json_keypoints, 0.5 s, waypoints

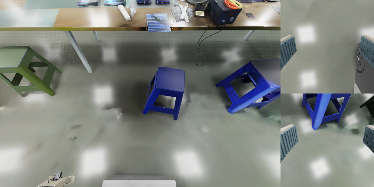R 480 -861 -22, 61 -40 -68, -31 -91 26, 76. L 293 431 -341, 24 0 -97, 1 -100 0, 76. Base. Head 0 62. Camera 382 0 542, 47 0 -88, 0 -100 1
{"right": {"points": [407.4, -812.4, 60.3, 495.3, -817.3, -34.3, 465.3, -904.6, -9.3]}, "left": {"points": [264.1, 430.7, -224.2, 294.1, 382.8, -340.4, 292.7, 478.4, -340.8]}, "base": [0.0, 0.0, 0.000], "head": [0.000, 1.080]}

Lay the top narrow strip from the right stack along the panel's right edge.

{"right": {"points": [512.5, -787.2, 198.1, 604.9, -768.7, 109.8, 591.4, -861.6, 127.9]}, "left": {"points": [264.0, 430.7, -224.2, 294.0, 382.8, -340.4, 292.6, 478.3, -340.8]}}
